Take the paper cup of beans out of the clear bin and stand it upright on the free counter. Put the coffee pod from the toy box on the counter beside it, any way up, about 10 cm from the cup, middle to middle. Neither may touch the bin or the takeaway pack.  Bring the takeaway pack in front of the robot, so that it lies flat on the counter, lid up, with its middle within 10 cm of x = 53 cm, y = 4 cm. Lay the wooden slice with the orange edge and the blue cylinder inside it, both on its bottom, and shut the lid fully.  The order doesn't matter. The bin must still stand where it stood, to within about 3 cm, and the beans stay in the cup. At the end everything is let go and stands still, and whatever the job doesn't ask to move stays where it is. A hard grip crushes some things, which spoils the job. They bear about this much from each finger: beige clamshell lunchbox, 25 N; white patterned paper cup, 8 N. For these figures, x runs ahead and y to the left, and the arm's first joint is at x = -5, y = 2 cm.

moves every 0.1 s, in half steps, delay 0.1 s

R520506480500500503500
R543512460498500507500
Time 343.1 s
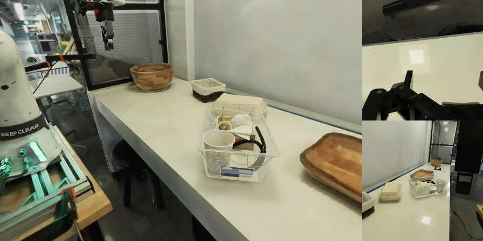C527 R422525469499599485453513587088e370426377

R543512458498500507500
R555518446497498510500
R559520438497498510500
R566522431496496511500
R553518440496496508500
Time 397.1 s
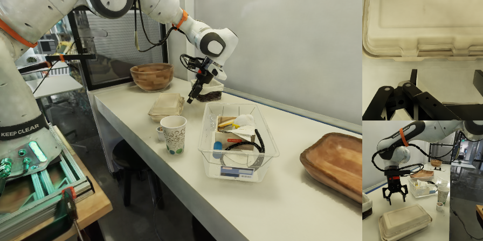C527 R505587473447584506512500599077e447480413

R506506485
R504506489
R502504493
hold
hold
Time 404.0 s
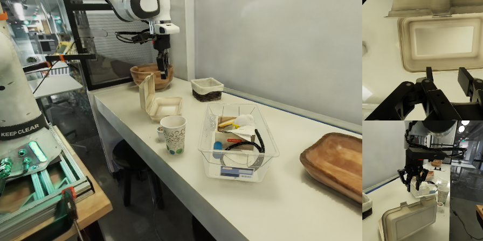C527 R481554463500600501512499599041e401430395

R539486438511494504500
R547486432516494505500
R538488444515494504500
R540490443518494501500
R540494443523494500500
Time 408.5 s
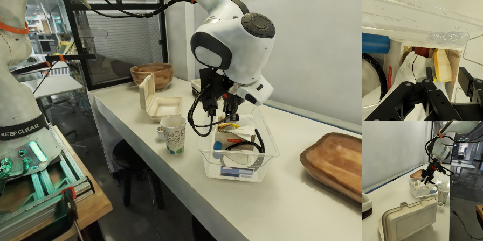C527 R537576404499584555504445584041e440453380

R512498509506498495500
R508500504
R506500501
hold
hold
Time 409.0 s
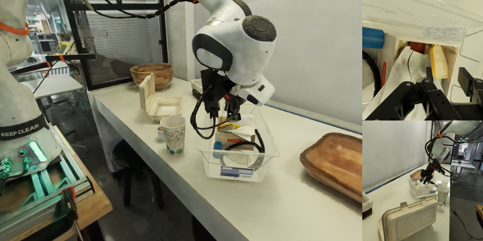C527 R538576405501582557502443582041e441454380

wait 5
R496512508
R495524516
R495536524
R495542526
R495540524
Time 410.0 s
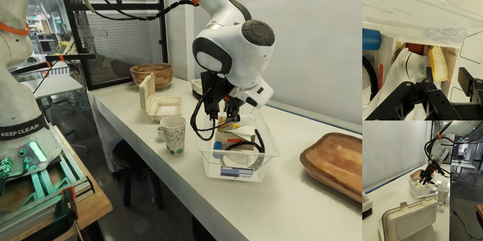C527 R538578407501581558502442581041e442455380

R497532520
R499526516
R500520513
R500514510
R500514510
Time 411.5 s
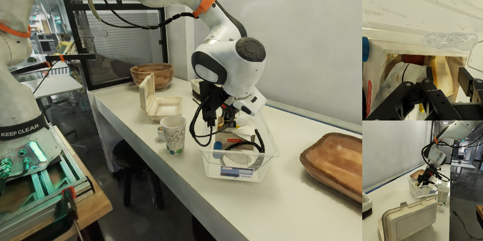C527 R538586413501582558502442582041e444458382

R499500496
hold
hold
hold
hold
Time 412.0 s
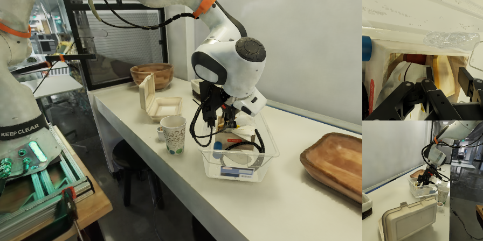C527 R538587413501582557502443582041e445459382

R500494507500506500500
R501490512500514500500
R505486514500526500493
R501482514500536503493
R494482512498536504479
R487480510498532504485
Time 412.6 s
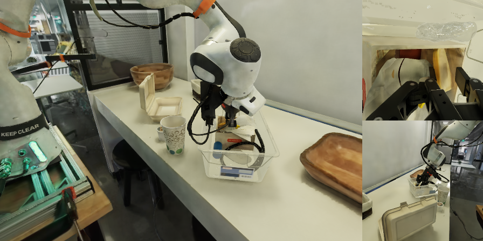C527 R541587415508581557509442581032e444458383

R482480506498522504469
R480482503501514504479
R479480498501508504482
R481482494501506504489
R477474480499506506493
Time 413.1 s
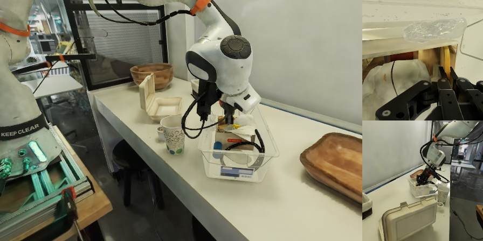C527 R542585416514582556516442580007e442456385

R476460471499506506493
R473426468501506504493
R469396468501504504493
R466368478502502506493
R463350488502500509493
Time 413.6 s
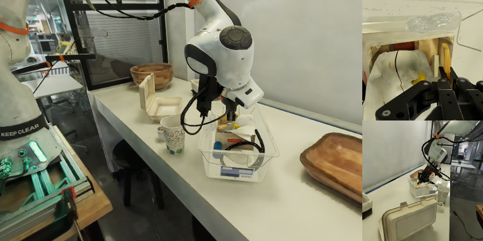C527 R543580412516582555518443580007e440454384

R462364493502500509493
R459386496502500509493
R459430496500500510493
R459466496500500510493
R464488495497500510493
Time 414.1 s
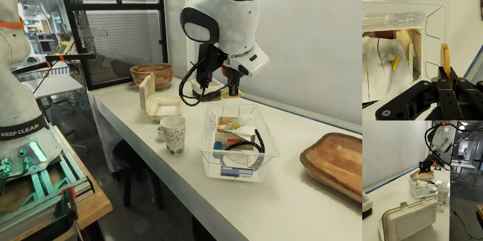C527 R543557411517581556517441579007e430444382

R466496495497500510493
R469496496499502508493
R472492496499502508493
R475490496499500506493
R482488499
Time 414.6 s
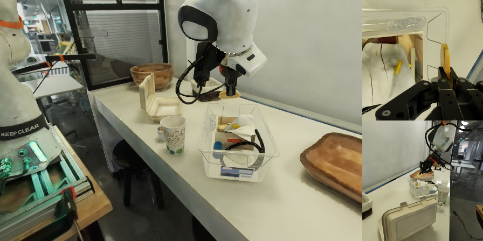C527 R540558411514582556519442580007e429443382

R489490498
R494496499
hold
R502504499
R503504500
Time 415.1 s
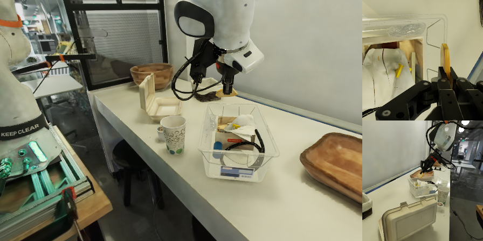C527 R538556410513582555520443580007e427441381

R504502502
R505502504
R506502501
R506502501
R507502500
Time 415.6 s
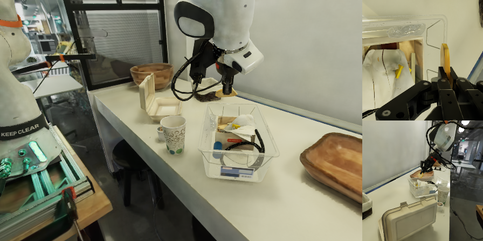C527 R538556411513582556520443580007e427441381

R507502500
R497490512496492498493
R485480524490482497493
R468478547486470495493
R450476567484460495493
R458480557488470497493
R450488560488466497493
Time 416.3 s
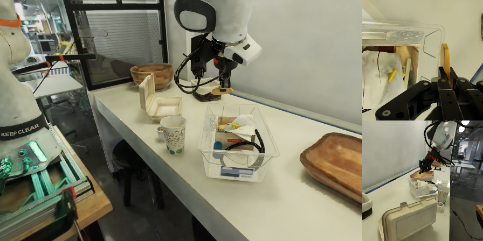C527 R534554416507585552507448585007e426440383

R442498559486464498493
R450502543489470498493
R443504550490466497493
R438506557490460497493
R447504542492468496493
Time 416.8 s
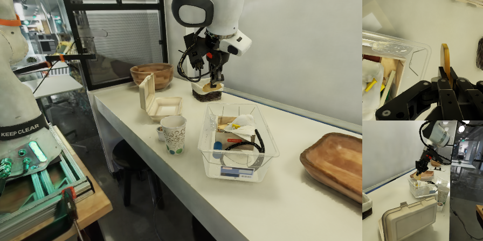C527 R527555427498589546489454588007e424439386

R444506549490464497493
R439508556490460497493
R450506543493466498493
R446510551494462499493
R441512554494458499493
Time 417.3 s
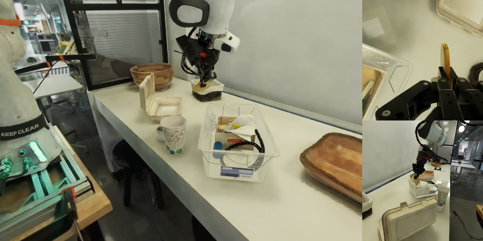C527 R518557437489591539470460586007e423439389

R453510540496466501493
R450516550496464501493
R448522557496458501493
R459520546497466502493
R458524554497462502493
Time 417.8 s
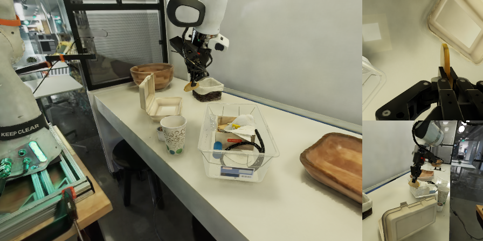C527 R510558445481592533454462580007e422439391

R456528558498458504493
R470522547500466503493
R468526557501462504493
R464530562501458504493
R473524550501464504493
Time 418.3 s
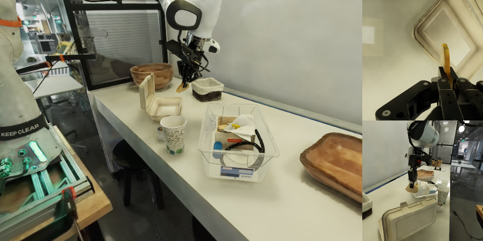C527 R501562454472592527438462569007e423441395

R467528560502462506493
R462532563503458508493
R471526552504466505493
R469532558505462506493
R464536562506458508493
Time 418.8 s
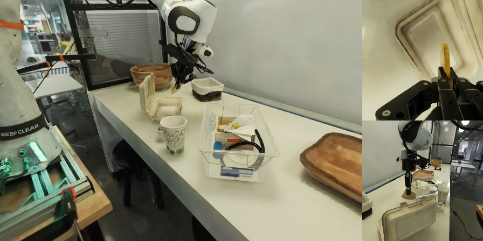C527 R492566464463591519425458551007e427445400

R473528550505466506493
R469534558506462508493
R464540562507458510493
R472532553506466508493
R469542558507464510493
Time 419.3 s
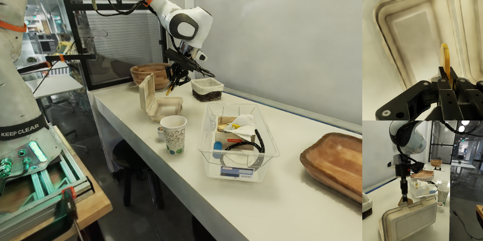C527 R484571473455588513418453533007e431450404

R466548561508460511493
R474540549507466510493
R478556544506470508493
R484564535506476508493
R484568529506478508493
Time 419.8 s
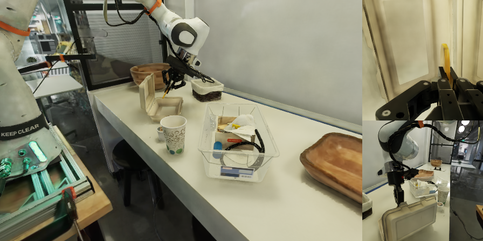C527 R478577481448585507416448515007e435457409

R490554523505484506493
R492548519502488503493
R494542515503492500493
R494538512502494499493
R497536512
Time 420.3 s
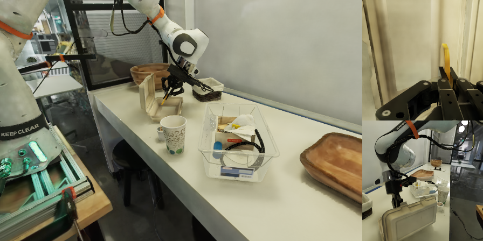C527 R475586482445583505417445509007e438463412

R498536514
R501536514
R504536515502496496493
R505536514502496496493
R505534514504496495493
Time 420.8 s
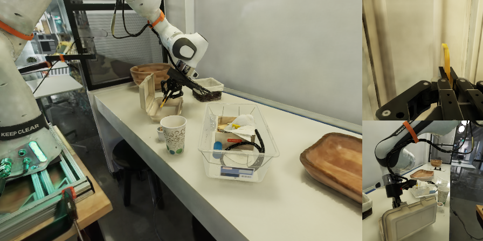C527 R474589482444583504418444509007e439465413

R506530515504496495493
R505524514504496495493
R505520514
R505516514
R505516514
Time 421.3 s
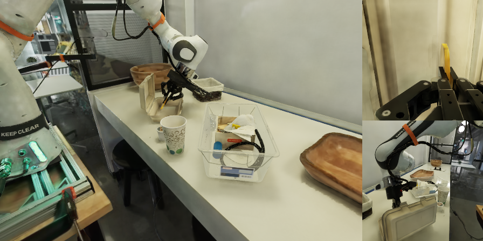C527 R474591482444583504418444508007e440466413

R505516514
R504514512
R505512506
R506508501
R503502498
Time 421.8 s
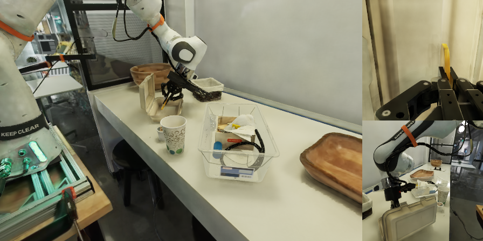C527 R474593484446584504416446506007e440467414

R503500498
hold
hold
R497498500
R496498501
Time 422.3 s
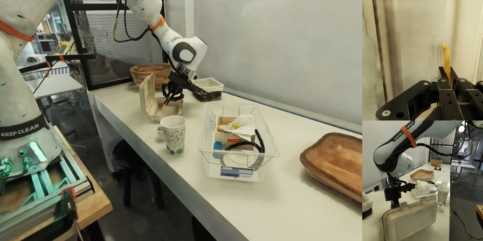C527 R475594484446584504416446506007e440467415

R496498501
R496498501
R497498500
R497498500
R497498500
R497498500500502503531
R497498500500502503531
R497498500500502503530
R499498498500500503527
R498498497498500501518
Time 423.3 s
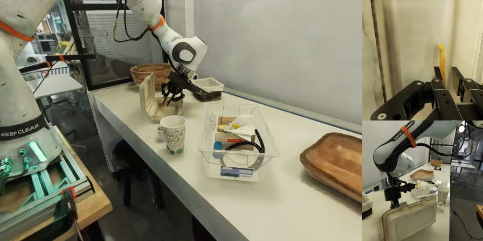C527 R475594484446584504416446506025e440467415

R498498497498500501509
hold
hold
hold
hold
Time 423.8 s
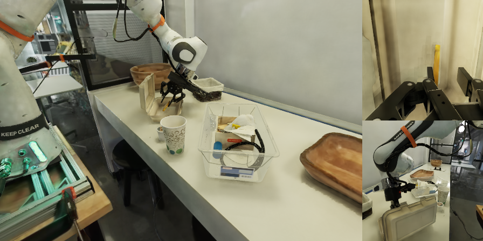C527 R474594484445584504417445506038e440467415

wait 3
R513480500
R523462498
R540430480
R553404460
R556406438502502496500
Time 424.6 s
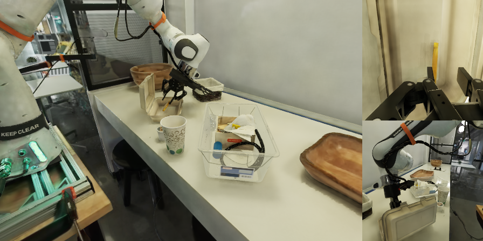C527 R476591484445583504417445506038e440467414

R555418424502502493500
R549434416504502492500
R528460431502498493500
R522470426506498491500
R521472424506498488500
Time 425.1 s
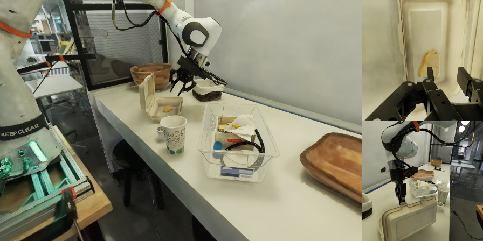C527 R489576473447585508416447509038e439460407

R528470414509500486500
R524474429508502484500
R526476428510502483500
R526476425511504482500
R530476420511504482500
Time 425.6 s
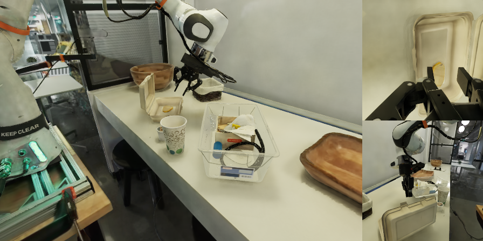C527 R495571460452587511414451510038e436454400

R522480436511504484500
R522480433511504484500
R526482431512504483500
R532482423513504480500
R523484438512504483500
